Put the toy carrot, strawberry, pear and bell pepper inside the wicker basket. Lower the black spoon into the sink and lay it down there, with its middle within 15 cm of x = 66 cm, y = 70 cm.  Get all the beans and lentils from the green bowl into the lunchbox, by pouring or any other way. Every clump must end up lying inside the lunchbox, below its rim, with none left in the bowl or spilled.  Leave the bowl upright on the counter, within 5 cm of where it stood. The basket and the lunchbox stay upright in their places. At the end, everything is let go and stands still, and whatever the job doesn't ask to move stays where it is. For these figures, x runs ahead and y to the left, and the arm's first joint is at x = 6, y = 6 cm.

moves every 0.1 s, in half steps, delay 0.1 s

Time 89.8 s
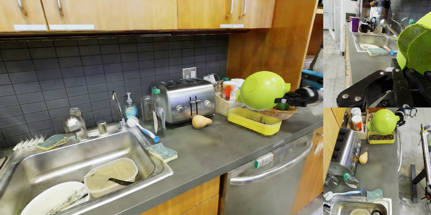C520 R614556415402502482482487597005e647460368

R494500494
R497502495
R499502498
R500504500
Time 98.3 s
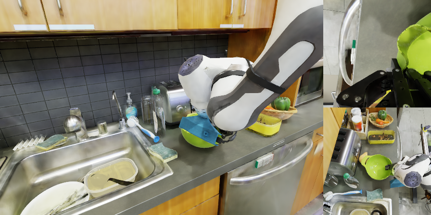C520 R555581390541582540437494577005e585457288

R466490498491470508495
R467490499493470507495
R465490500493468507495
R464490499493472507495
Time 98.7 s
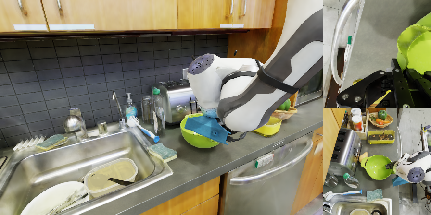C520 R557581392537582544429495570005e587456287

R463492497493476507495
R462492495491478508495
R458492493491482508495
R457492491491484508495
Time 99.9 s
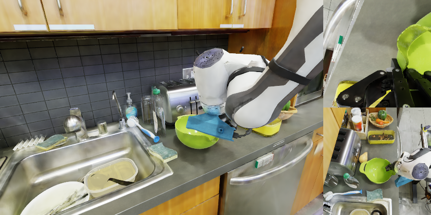C520 R552580391528585544421495561005e591452290

R504500502
R505500504
R505498504
R505498504
R505498504
R505498504
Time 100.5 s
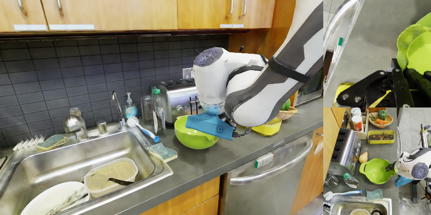C520 R552580391528585544421495561005e592452291

R503498505
R502498503
hold
hold
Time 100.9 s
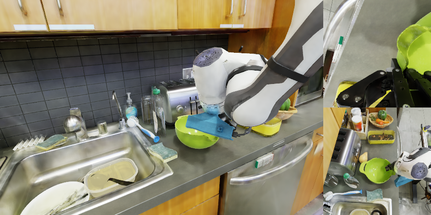C520 R552579392529585544421495561005e591452291

hold
hold
hold
hold
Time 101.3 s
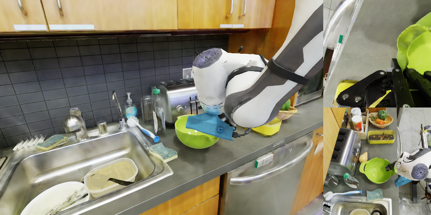C520 R552579392530584545421495561005e591452290

hold
R499506498
R499512498
R499514498
R497514499
R496510500499500503536
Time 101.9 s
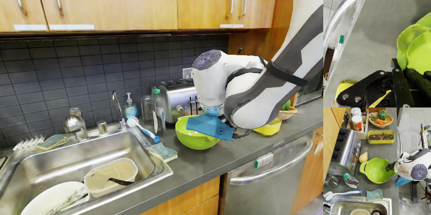C520 R553581392531584545421497561005e590453291

R493506500500500504536
R495504499500500504534
R496506498500500504524
R498506497500500504515
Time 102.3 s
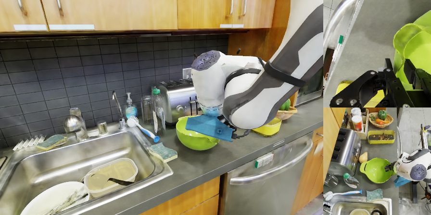C520 R552581392531584545421496561034e590453291

R498506497500500504506
R498506497
R500506496
R502506496
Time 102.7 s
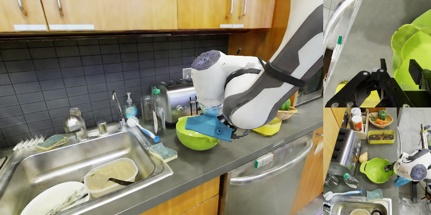C520 R552581392530584545421495561040e590453291

R504506495
R502504496
R501502497
R500502496
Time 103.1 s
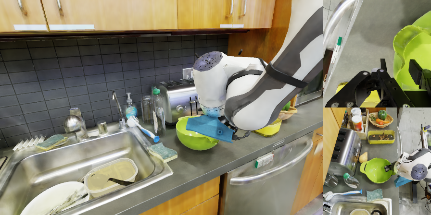C520 R552581392529584545421495561040e590453291

R495490491
R491478485
R484458474
R482440467
R486436466498498497500
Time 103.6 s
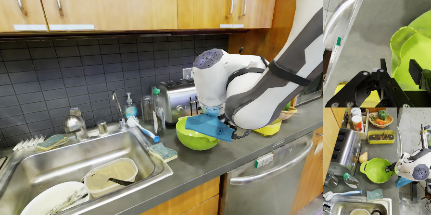C520 R550578390528584546421493560040e593452289

R488438472500494496500
R495448489500484493500
R505456504501476490500
R517462520503466486539
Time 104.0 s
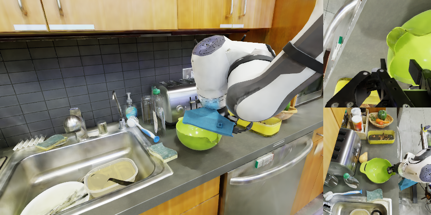C520 R547572387525585547418493556040e599451285

R525468529505458485539
R526470538509450485537
R528474542511446487528
R529476543512442485519
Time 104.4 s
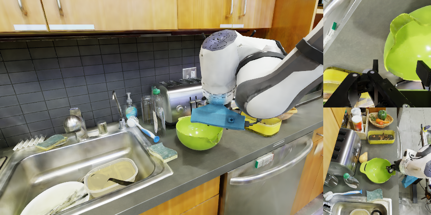C520 R549569391518583553408496538070e602450284

R529478543511442484510
R530478545511442484500
R527480544511442484500
R528480546511442484500
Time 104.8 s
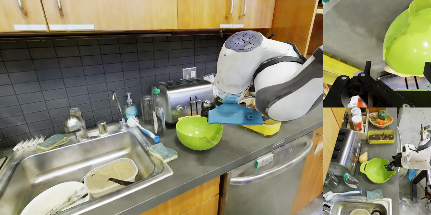C520 R552567397506580560401499511080e603450284

R529482548511442484500
R531482551511442484500
R531484551511442484500
R531486551511442484500
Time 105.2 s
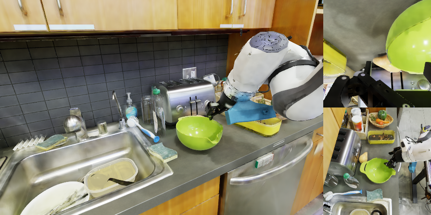C520 R554566402492577564401504483080e600450287

R530488549509442485500
R529488551509444485500
R526492550508444483500
R522494548507442484500
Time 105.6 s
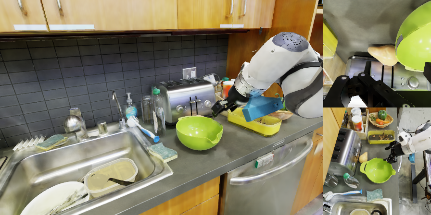C520 R558564409479574564410511458080e595449295

R518498545507442484500
R515496547506442487500
R510496550507440489500
R506496555507440489500
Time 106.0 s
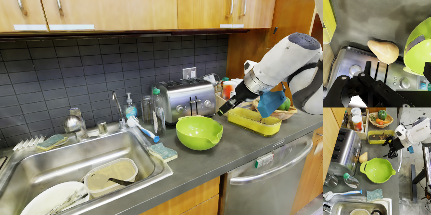C520 R563564414468574560425519437080e595447310

R498496555506438491500
R492498556506436494500
R490500560507436496500
R487506564507438496500
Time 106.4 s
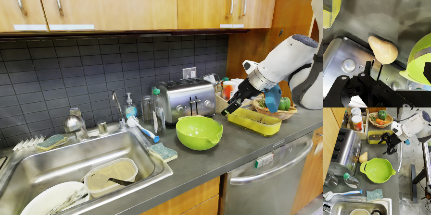C520 R565566420458575552446526420080e609443329

R484512566507440496500
R475520562503444498500
R471532560503450498500
R467548553502456499500e635578621
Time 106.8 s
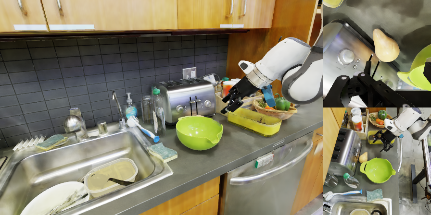C520 R563567429449574543468530410080e634445346

R464558548502464496500
R470554539501472495500
R474552535502480492500e521548569
R481544530502484492500
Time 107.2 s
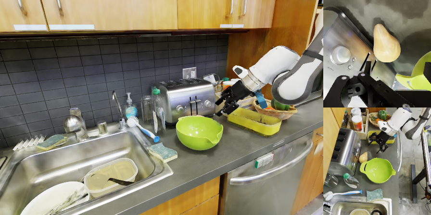C520 R558572433442573536480530407080e646453358

R487540529502490492500
R491538524502492492500e484520535
R496536524502494492500
R498532524504494491500
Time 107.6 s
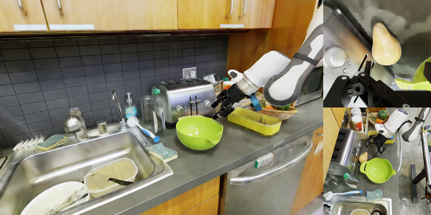C520 R555577435442574534483529406080e646457364

R498526524505494492500
R498524524505494492500
R500520523504496495500
R501516521504496495500
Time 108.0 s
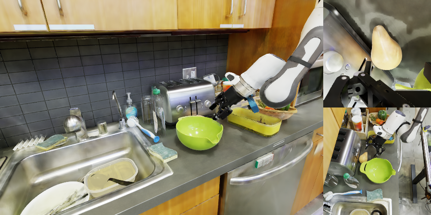C520 R553579436442575533484530406080e644458366

R504514518504496495500
R508510516504496495500
R509510515504496495500
R509510515504496495500
